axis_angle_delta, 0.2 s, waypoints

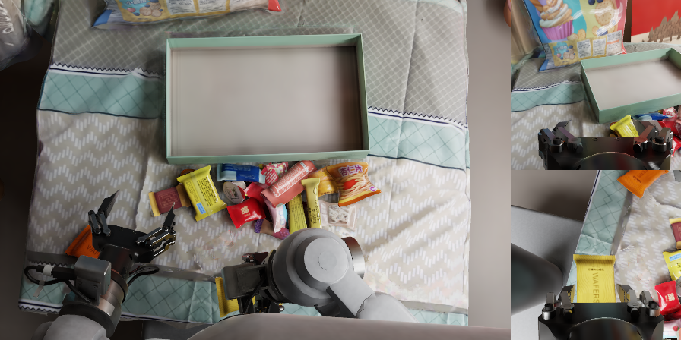R 156 25 86, -8 27 -96, 97 25 -1, 59. L 285 194 143, 78 -14 -60, -17 -99 1, 88. Camera 117 9 1176, 21 1 -98, 7 -100 0

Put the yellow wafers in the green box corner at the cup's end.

right position: 0.4 0.1 0.7; rotation: 0.32 -0.92 0.23 1.0; gripper: 5.6
